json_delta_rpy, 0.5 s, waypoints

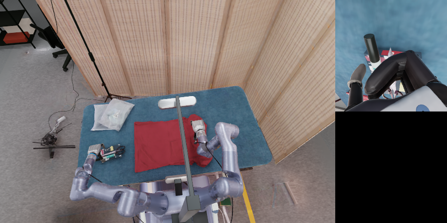R 445 -170 133, 1 27 -96, 100 0 1, 99, tips -12 73 144, -16 165 139, -22 84 85, -39 81 76, -54 84 60. L 391 493 27, -9 -43 -90, 98 13 -17, 98, tips 9 76 142, 17 165 139, 25 83 89, 39 87 72, 55 88 60. Camera -138 48 1376, 53 -4 -85, -11 -99 -2

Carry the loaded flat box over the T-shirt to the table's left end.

{"right": {"rotation": {"roll": 0.0, "pitch": 0.0, "yaw": 0.1}, "grip": 1.00, "thumb": {"thumb_x": 0.0, "thumb_y": 0.1, "thumb_z": 0.0}, "index": {"index_x": -0.2, "index_y": -0.8, "index_z": 0.3}, "little": {"little_x": 0.0, "little_y": 0.0, "little_z": -0.1}}, "left": {"position": {"x": -11.8, "y": 12.6, "z": 71.0}, "rotation": {"roll": 0.9, "pitch": 0.3, "yaw": -0.1}, "grip": 0.99, "thumb": {"thumb_x": -0.1, "thumb_y": 0.9, "thumb_z": -0.4}, "index": {"index_x": 0.1, "index_y": -0.5, "index_z": 0.2}, "ring": {"ring_x": 0.0, "ring_y": 0.0, "ring_z": -0.1}}}
